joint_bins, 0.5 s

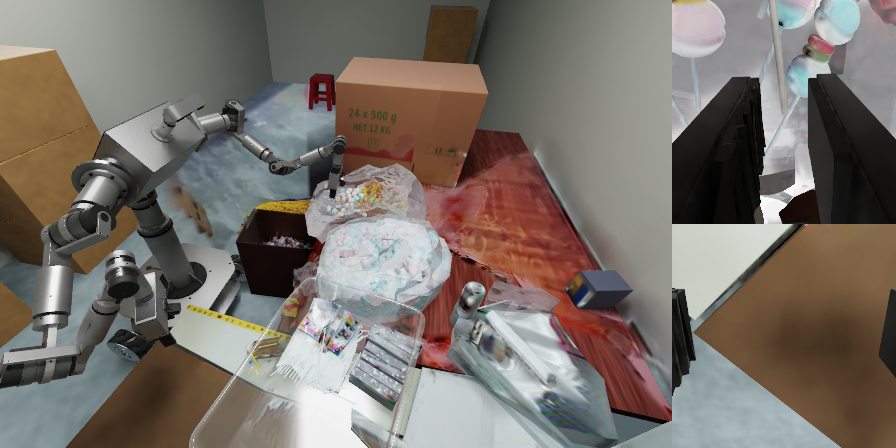R joints 158 -21 -64 -112 87 141 6, 259 -484 207, -5 5 -100, 62 -78 -7, 72. L joints -28 84 -119 -55 33 125 5, 501 417 105, -12 -1 -99, 6 -100 0, 16. Camera 814 -802 968, -18 74 -65, 97 24 1

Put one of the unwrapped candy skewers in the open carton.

128 128 128 128 128 128 128 254 123 122 119 156 129 115 107 60
